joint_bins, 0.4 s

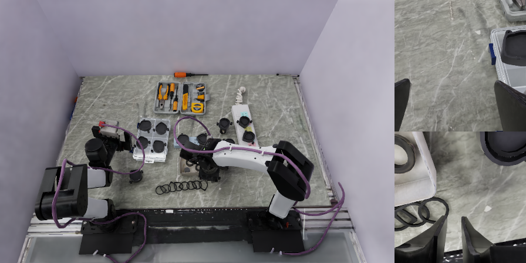R joints 60 97 63 -55 16 70, 154 -70 44, 24 -13 -96, -19 -98 8, 16. L joints 6 79 9 59 14 7, 344 301 89, 97 -14 -18, -16 -98 -7, 88. Camera -185 -1 953, 52 -2 -85, -2 -100 1

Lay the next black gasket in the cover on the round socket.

129 126 123 137 125 119 48 128 128 128 128 128 128 255
